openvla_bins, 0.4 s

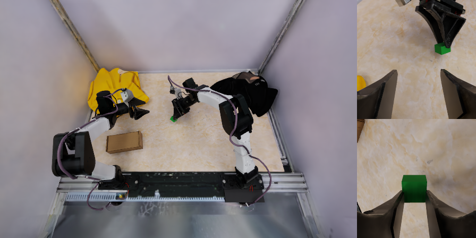R -17 -14 923, -72 41 56, 47 -31 83, 30. L -177 -65 837, 89 -31 34, 44 76 -48, 60. Camera 855, -3 -49 -87

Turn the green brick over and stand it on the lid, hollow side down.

135 130 118 64 108 209 55 174 134 129 136 161 152 170
